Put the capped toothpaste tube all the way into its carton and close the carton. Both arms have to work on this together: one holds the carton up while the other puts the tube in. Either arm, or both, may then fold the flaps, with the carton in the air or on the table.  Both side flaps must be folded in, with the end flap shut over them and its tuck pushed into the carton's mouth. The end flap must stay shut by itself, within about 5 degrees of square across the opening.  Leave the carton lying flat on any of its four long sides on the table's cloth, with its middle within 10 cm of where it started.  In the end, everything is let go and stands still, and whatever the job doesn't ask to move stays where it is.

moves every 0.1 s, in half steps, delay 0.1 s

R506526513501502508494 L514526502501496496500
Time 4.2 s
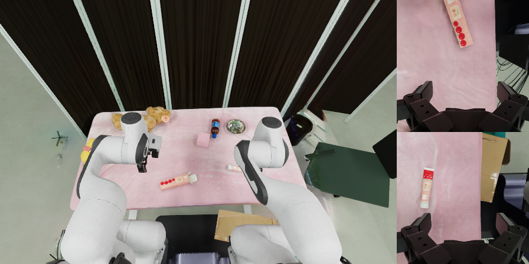C555 R567729360502600494500494400085e565640246 L442728364499600497496497400085e441641247

R515552526502506514494 L528552502501490490500
R520572533503508521495 L538572501502486488500
R521594537500508526495 L549592499500484484500
R521602541500508528495 L555602499498484484500
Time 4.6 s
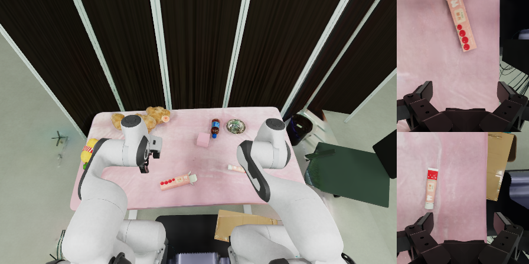C555 R570736364494600498497498400077e567638252 L446735365504600501501500400085e440641248

R521598541500508528495 L555600499498484484500
R520598543500508526494 L554600501498484486493
R520596543500508526494 L554600501498482486493
R516592543502508527495 L552596501498484486495
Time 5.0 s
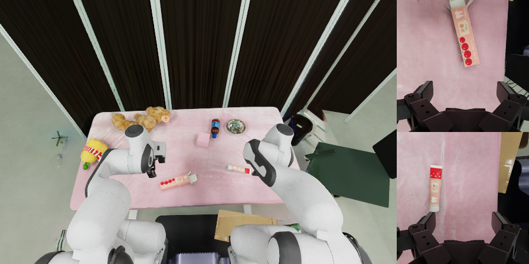C555 R574748370483599499494498400068e569635263 L452746365510599503508502400078e439639252

R516592543502508527495 L552598501496484485500
R516594547502508527495 L555598499496482485500
R518588547503506525494 L550596501496482485500
R521590551501506522494 L551600499496482485496
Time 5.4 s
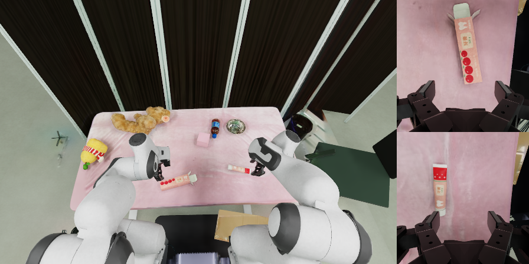C555 R577761375468595503489500401063e571633280 L460759366519598505516502401078e438636263

R523592554501506522494 L549600499498484486500
R523588554501506520495 L543596498498486488500
R520570543500504514500 L529576498497490492500
R519562537501504510495 L521568497495492493500
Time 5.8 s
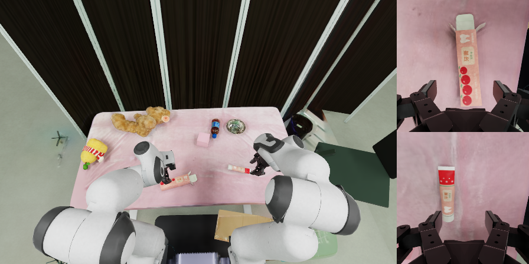C555 R579771380460591505486499401057e572634294 L466769366524597508523502403075e438633273

R513552534501504510495 L518558500497494494500
R508544531503504510495 L518552502497494494500
R509540525503502510500 L516548502499496496500
R507534521501502510500 L514544504498496498500
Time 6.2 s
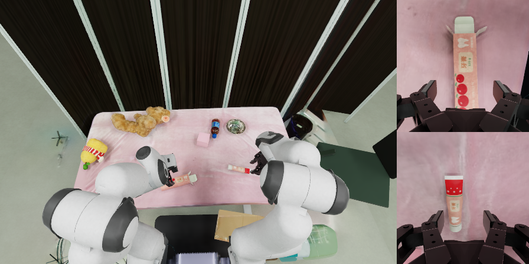C555 R581778384456590507484500401052e572637306 L469775366528596509527501404075e439633283

R506530517501502510500 L511538506498496498500
R506526517501502510500 L509536507
R506524515503502510500 L507534507498498498500
R508524515503502510500 L507534509
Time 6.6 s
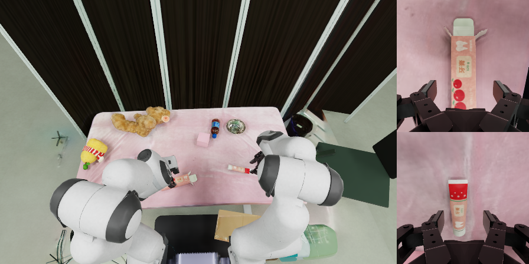C555 R582780385454589507483499401052e572639310 L471777366530595509529500404075e440633287

R508522513501502508500 L505532507498498500500
R507518511501502508500 L501528506
R503514508501500506500 L499524506
R499510508501500506500 L499520506
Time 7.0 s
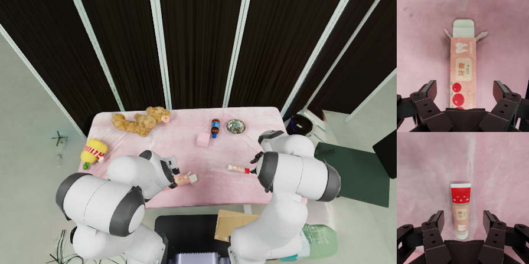C555 R583782386453588508483499402052e572640313 L471779366530595509530500404075e441633290

R499508506 L497516506
R499506506 L497516506
R499506506 L497516504
R499508504 L497516504
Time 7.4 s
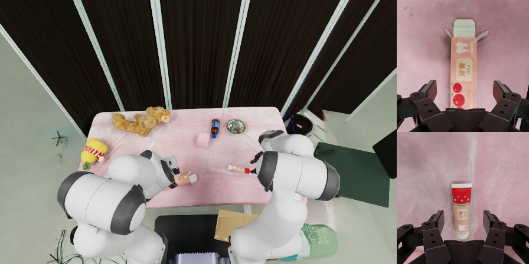C555 R583782386452587508483499402052e572640314 L471780366531595509530500405075e442633292

R502508502 L499512504
R500506502 L500508502
hold
hold
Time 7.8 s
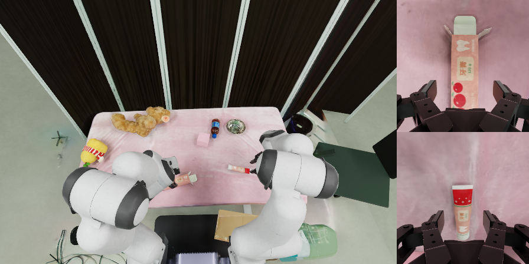C555 R583784387451587508483499402052e572641315 L471782367529595508530499404075e443633294

R498496500 L500496500
R498496500 L500494498
R498496500 L500494498
R498496500 L500494498
R498496500 L500494498
R498496500 L500494498
R498496498 L500494498
R500496498 L500494498
R500496498 L500494498
R500496498 L500494498
R500496498 L500496498
R500496498 L501498496
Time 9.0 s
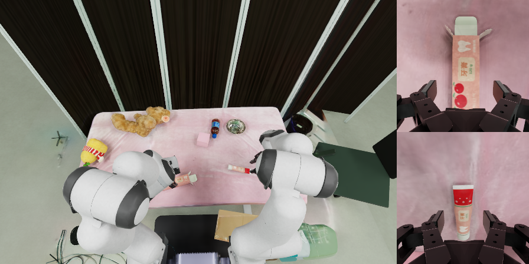C555 R583784387451587508483499401052e572641315 L471781367530595509530500404075e443633294

R500496498 L499500496
R500496498 L499502494
L499502494
L499502494
hold
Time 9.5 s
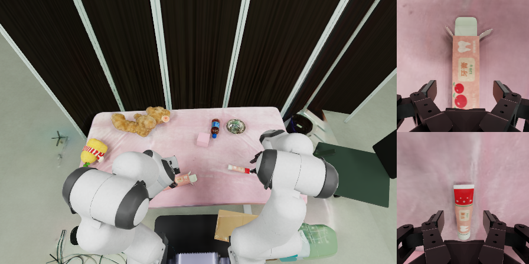C555 R583783387451587508483500402052e572641315 L471782367530595509530500404075e443633294

R499500496
R499502496
R499502496
hold
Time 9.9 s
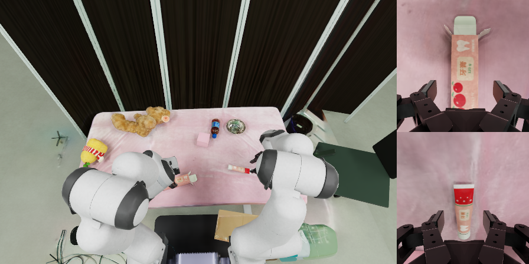C555 R583783387451587508483499402052e572641315 L471782367530595509530500404075e443633294

hold
hold
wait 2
R490516503 L506520503498500500492
R481534503 L514538504500500500492
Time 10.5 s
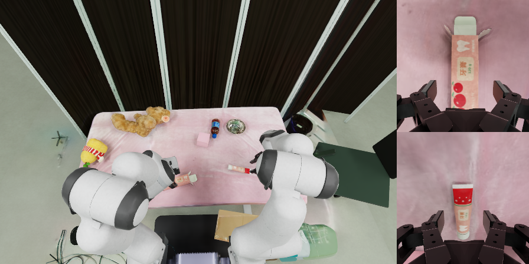C555 R582783387450586508482499402052e572641315 L471782366531595509530500405070e443633294

R483534506 L514538504500500500494
R483544506 L515552510497502504496
R487552508 L514558518497502506500
R489556509 L513562524499502508495
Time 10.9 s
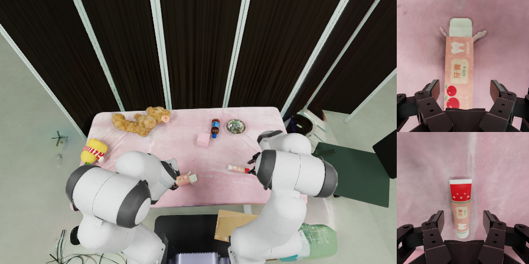C555 R578786387450586509481499402052e571641317 L473785365533594510531499405063e446634298

R495552509 L509554523499502508500
R497550510501498496494 L507552521499502510495
R498544512501498496494 L507548521499502508495
R498542514500498498494 L507544519499502508500
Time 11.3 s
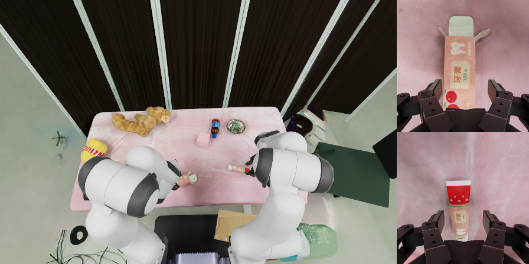C555 R577789386450586509481499402046e571643319 L474789366533594509531499405058e449635303

R498542514 L508544517499502508500
R498542516 L510546514499504508500
R500542518 L511550512497504508500
R501540518 L511548512497504508500
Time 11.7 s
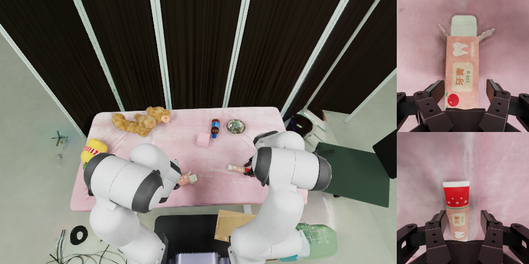C555 R575792386450586508481498402046e570644321 L475791367533594510531499405057e452637306

R503536519 L507542511497502508500
R505532519 L505538509497502508500
R508528517 L505534507497502508500
R508526517 L503530506499502508500
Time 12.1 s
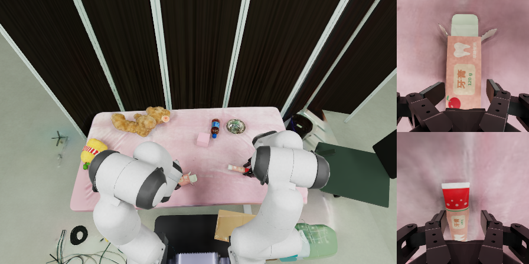C555 R575793386450586508481498402046e570644322 L475793367532594509530499405057e453638308

R508526517 L505526509499502506500
R506524515 L503524508499502506500
R505522509 L499522506497502506500
R501514504 L496516501
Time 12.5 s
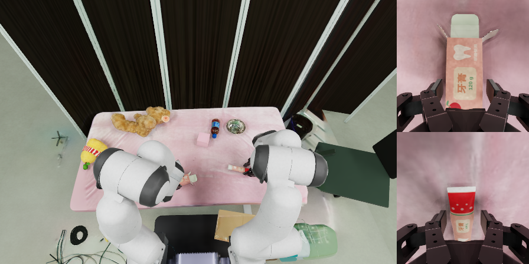C555 R576795388450586508482499402046e570646324 L476795368531595509530499404057e455639311

R500506502 L494508499
R498496500 L496500499
R498494498 L498494500
R498494498 L500492500
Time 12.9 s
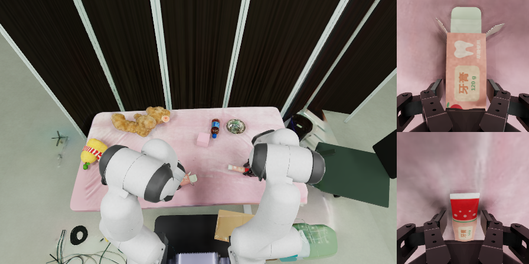C555 R576797388451587508482499402046e570647326 L476797368529595508530499404057e457640313

R498494498 L500492500
R498494498 L500492498
R498494498 L500492498
R498494498 L500492498
R498494498 L500492498
R498494498 L500492498
R498494498 L498492498
R499494496 L499494496
R501494496 L497498494
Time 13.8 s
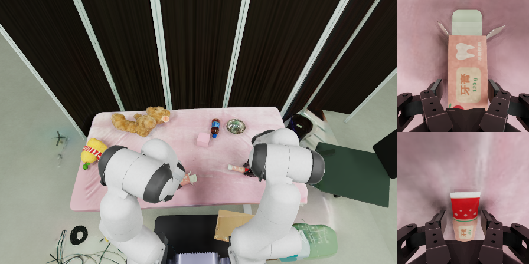C555 R576796389451587508483499401046e570647326 L476796369530595509529500404057e457640313

R501494496 L495500493
R501496496 L497500494
R499496496 L497500495
R499498496
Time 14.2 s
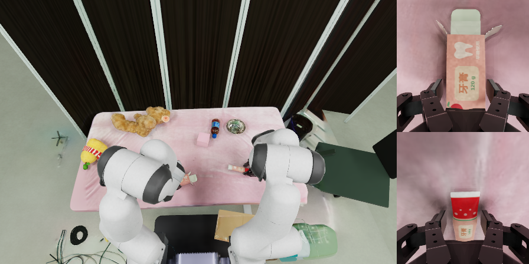C555 R576796388451587508483499402046e570647326 L476796368530595508529499404057e456639312

R498498498500500500460 L500500500500498500460
R500500500500500500460 L500500502500500500460
R500500502500500500460 L500500502500500500460
R500502502500500500470 L500502502500500500460
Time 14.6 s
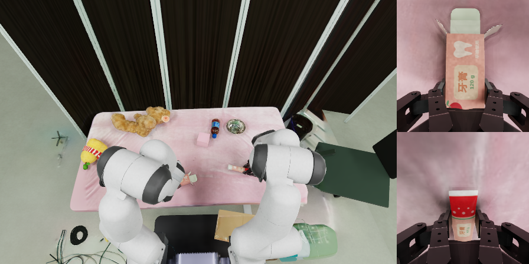C555 R576795388451587508482499402031e570646325 L476796368530595508529499404043e456639312

R500502502500500500470 L500502502500500500460
R500502502500500500470 L500502502500500500460
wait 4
R500472502 L500484502
R500444502 L500468502
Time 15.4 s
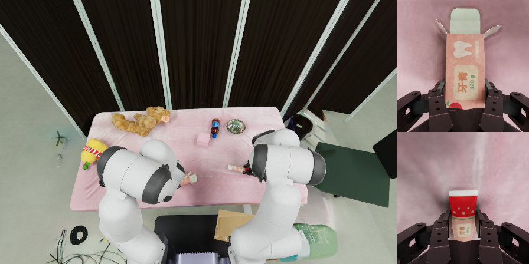C555 R576795388451587508482499402031e570645324 L476796368529595508529499404043e456639311

R484416500499498494490 L500450502
R469396492499494490490 L498438498503500496490
R446394484498492484490 L499440496503500492490
R433402477499490480490 L497446494503502490490
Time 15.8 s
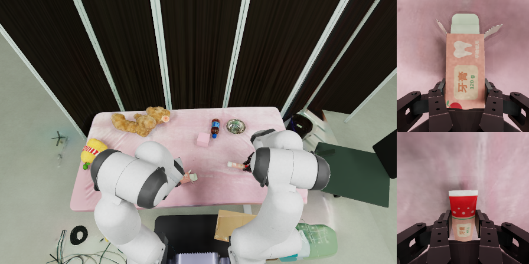C555 R573785390454588508482500402031e569641316 L476790370529595508529499404043e452637307

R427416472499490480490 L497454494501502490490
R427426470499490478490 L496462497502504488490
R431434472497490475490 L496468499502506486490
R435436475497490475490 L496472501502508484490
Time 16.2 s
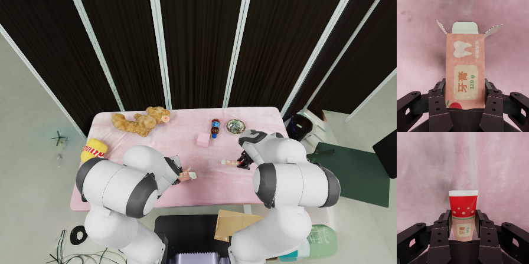C555 R561774388462592506486500401026e567636302 L475784370534594509528499404043e447635301

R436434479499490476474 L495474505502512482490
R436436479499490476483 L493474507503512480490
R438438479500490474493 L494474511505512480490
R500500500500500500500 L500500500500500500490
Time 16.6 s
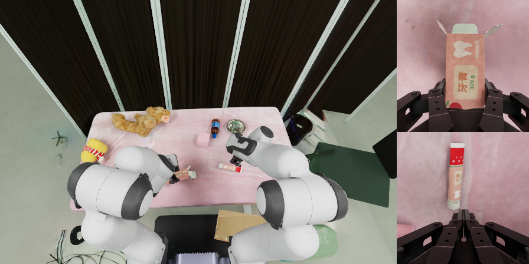C555 R548763387472596504490502401002e567633292 L474781371542590508525497403043e444634298

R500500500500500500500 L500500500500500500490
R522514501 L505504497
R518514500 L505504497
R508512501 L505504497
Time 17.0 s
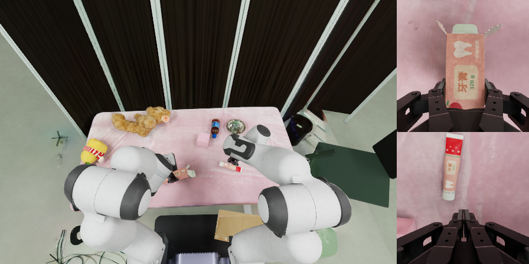C555 R548763387471596505487502401002e567633289 L473781371542590508525497403043e443634298

R508512501 L505504497
R508512501 L505504497
R528532504499500504516 L505504497
R550552507501504510516 L505504497
R561562509500508514515 L505504497
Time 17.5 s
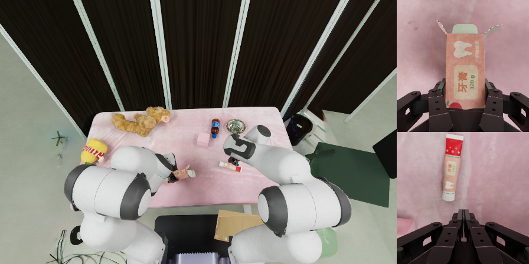C555 R551765387468594506487502401016e567634292 L474781371542590508525497403043e443634298

R575574512500510514520 L502504498
R575574514500512514517
R568566518500510514517
R550548521501508510507
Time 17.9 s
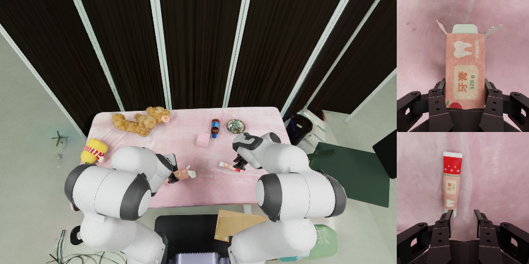C555 R560774386462592508481501402034e567635299 L474781371542590508524497403043e444634298

R541538524501506510518
R531530522501504510518
R527526522500504512518
R526524518500504512507
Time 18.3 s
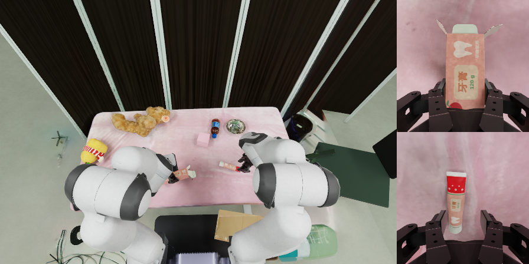C555 R565779387459591510477501403052e567637306 L474781371542590508524497403043e444634298

R524522517498502512500
R522520517499502510500
R518518517501502510500
R516516516501502508500
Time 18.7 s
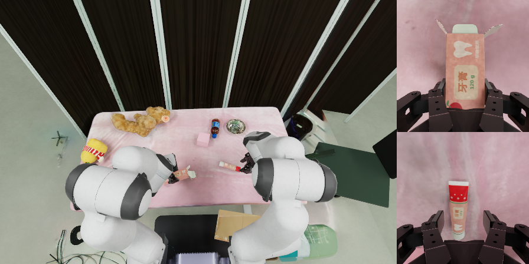C555 R568782388457589511475500403052e567638310 L474781370542591507524497403043e444634298

R516516514501500510500
R514512514501500508500
R510508514501500508500
R506506515501500506500
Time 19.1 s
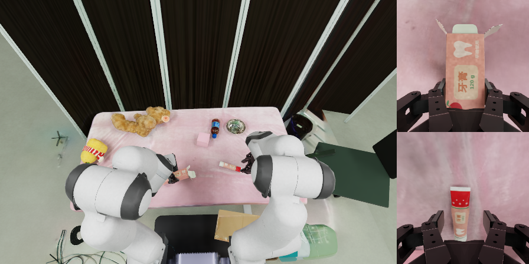C555 R570784388455589511474500403052e568639312 L474781370542591507524497403043e444634298

R502504512501500506500
R502502512501498506500
R502502512501498506500
R503502510
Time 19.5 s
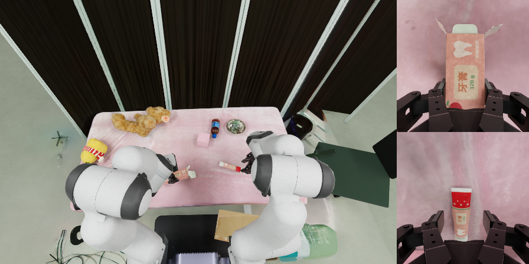C555 R570784389454588512475499403052e568640313 L474781370542591507524497403043e444634298

R503504508
R501504504
hold
hold
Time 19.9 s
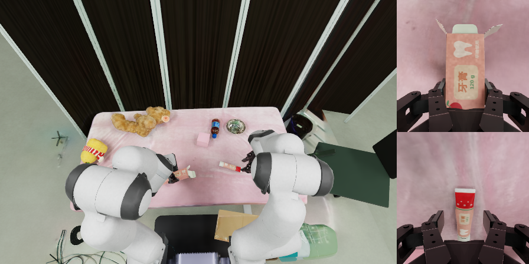C555 R571784390453587511475499403052e568640314 L474781371542591508524497403043e444634298

R496498499
R496496499
R496496499
R498496500
R498496500
R498496498
R500496498
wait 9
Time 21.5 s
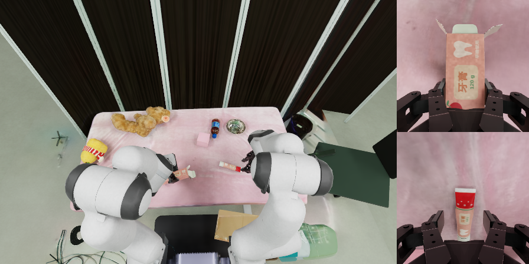C555 R571784390453587512475499403052e568640315 L474781371542591508525497403043e444634298

hold
R499500496
R499502496
hold
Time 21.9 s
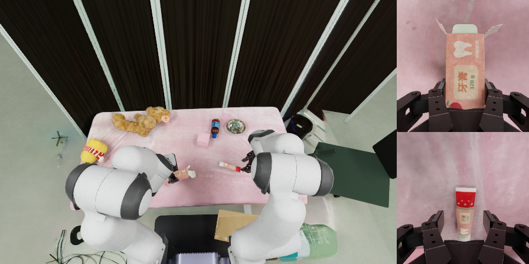C555 R570784390453587512475499403052e568640314 L474781371542591508525497403043e444634298

hold
hold
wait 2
R489520505
R481536505
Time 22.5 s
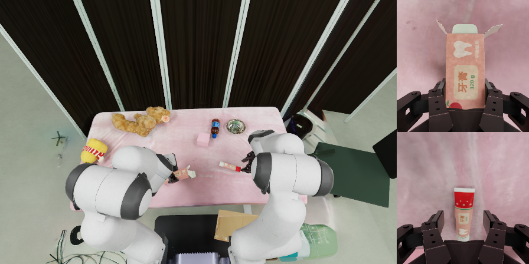C555 R570784390453587512475499403052e568640315 L474781371542591508525497403043e444634298

R477550507
R483550506
R489556507498496498494
R495554509498496498494
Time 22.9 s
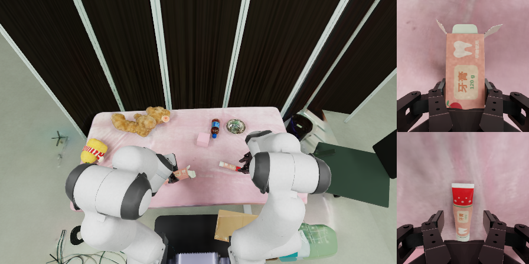C555 R566787390452587513474500404052e567641316 L474781371542591508525497403043e444634298

R496552514498498498494
R496548516
R497544520
R497544520
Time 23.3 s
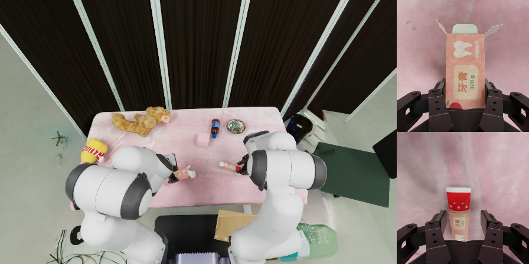C555 R564791389452587512473499404046e566643320 L474781371542591508524497403043e444634298

R497542520
R497542520
R500538518
R501534518
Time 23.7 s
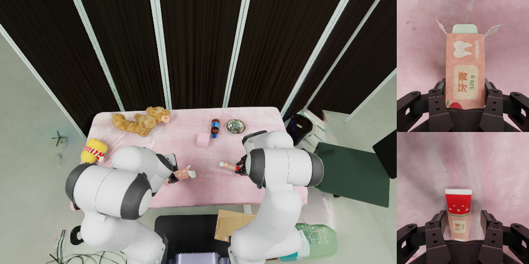C555 R563794389452587512473499404046e566644322 L474781371542590508524497403043e444634298

R504528517
R504526517
R504524517
R504524517
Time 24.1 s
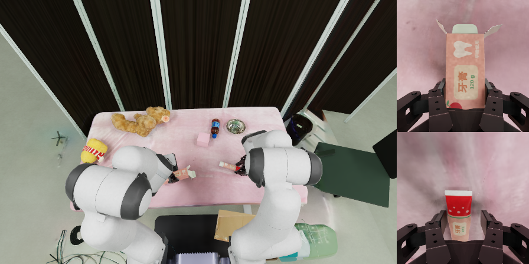C555 R563794390452587512473499404046e565645323 L474781371542590508524497403043e444634298

R504524515
R503520508
R501514504
R500504502
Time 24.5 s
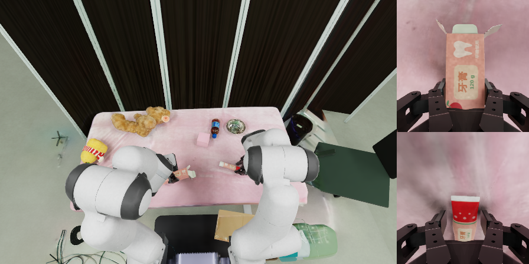C555 R564796392453587512474499403046e565646325 L474781371542590508524497403043e444634298

R498504500
R498504500
R498504500
R498506500
R498508500
R498508500
R500500500
hold
R500498498
R500496498
R501494496
R501494496
R501492494
R501490494
R501488492
R501486492
R501484490
R501482490
R501482490
R502480488
R498478488
R496476487500502502500
R492476487
R490474486
R490474486500504502460
R490474486500504502460
R490474484500504502460
